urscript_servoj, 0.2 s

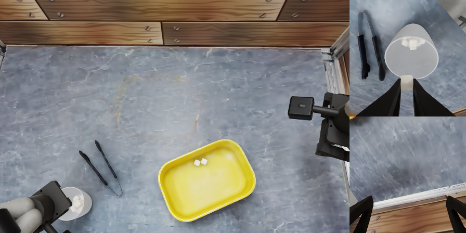R joints -74 66 -78 -97 11 35 -63, 423 -333 207, -1 0 -100, 96 -27 -1, 89. L joints -73 90 -102 -129 -44 -3 -45, 259 265 144, 17 5 -98, -64 76 -7, 14. Camera 254 -24 777, 33 4 -94, 4 -100 -3
servoj([-1.2885, 1.1590, -1.3581, -1.6948, 0.1978, 0.6048, -1.1051]) # right
rq_move(2) # right
servoj([-1.2765, 1.5627, -1.7859, -2.2492, -0.7618, -0.0494, -0.7924]) # left
rq_move(215) # left

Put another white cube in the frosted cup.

servoj([-1.1973, 1.4756, -1.7928, -2.1807, -0.7924, 0.0110, -0.7500]) # left
rq_move(229) # left
